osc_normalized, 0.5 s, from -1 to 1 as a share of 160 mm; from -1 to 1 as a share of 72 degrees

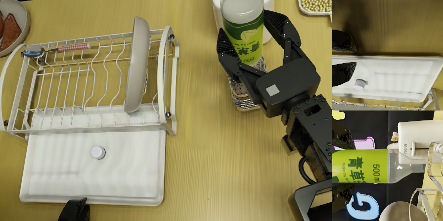R 496 -183 264, 88 47 0, -47 88 0, 61. L 204 180 18, 74 4 -67, 67 3 74, 19. Camera 168 -207 718, 34 27 -90, 9 -96 -26

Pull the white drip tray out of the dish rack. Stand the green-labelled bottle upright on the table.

[-0.078, 0.017, 0.007, 0.145, 0.079, 0.007, 0.54, -0.101, -0.009, 0.093, 0.001, 0.001, -0.007, 0.56]
